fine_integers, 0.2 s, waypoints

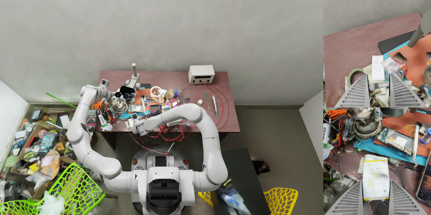R 447 188 66, 38 22 -90, 49 -87 0, 64. L 713 387 115, 51 -19 -84, -36 -93 0, 49. Camera -105 27 1388, 48 -2 -88, 0 -100 2
44722,18792,6558,-28569,-7506,-6638,6390,71306,38661,11459,28694,-5328,8495,4940

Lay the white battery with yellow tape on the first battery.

44925,18570,6885,-28601,-7521,-6613,5023,71320,38702,11470,28630,-5381,8493,4955
